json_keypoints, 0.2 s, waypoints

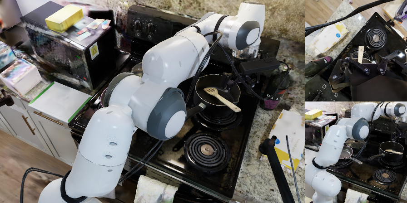R 641 -268 205, -20 -16 -97, -63 77 1, 88. Camera -101 -241 897, 61 28 -74, 42 -91 0
{"arm": {"points": [664.8, -249.0, 321.2, 675.0, -309.6, 204.8, 606.6, -226.0, 205.4]}}

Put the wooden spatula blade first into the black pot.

{"arm": {"points": [665.3, -248.6, 321.9, 675.7, -309.2, 205.6, 607.4, -225.5, 206.0]}}
